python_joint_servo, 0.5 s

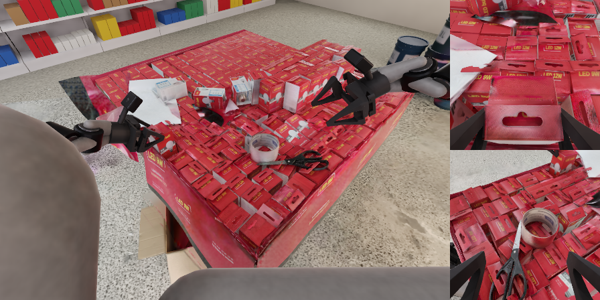R joints -77 49 -91 -62 68 -31 -81, 499 -172 175, -15 86 -50, 99 17 1, 75. L joints -49 66 -67 -82 61 -7 -36, 558 272 57, 55 -65 -53, -74 -67 6, 59. Torso joints 709. Base. Camera 68 61 500, 69 1 -73, 0 -100 -1
right.servo_j([-1.349, 0.856, -1.584, -1.080, 1.182, -0.536, -1.421])
right.gripper.move(0.075)
left.servo_j([-0.856, 1.152, -1.163, -1.428, 1.068, -0.130, -0.626])
left.gripper.move(0.059)
torso.move(0.709)
base.move(0.000, 0.000, 0.000)

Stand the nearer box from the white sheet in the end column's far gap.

right.gripper.move(0.076)
left.servo_j([-0.865, 1.115, -1.163, -1.402, 1.033, -0.057, -0.622])
left.gripper.move(0.057)
